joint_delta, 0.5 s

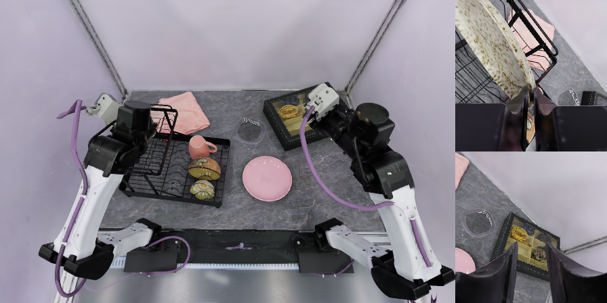R joints 21 55 84 -38 -3 -34, 274 -200 448, 89 42 -16, 44 -72 54, 34. L joints -23 63 86 -61 -39 -59, 279 277 366, 81 33 -48, 56 -67 48, 5. Camera -161 11 969, 50 2 -87, 1 -100 -2

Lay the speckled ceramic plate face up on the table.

R500500500500500500501 L490499503498485489495
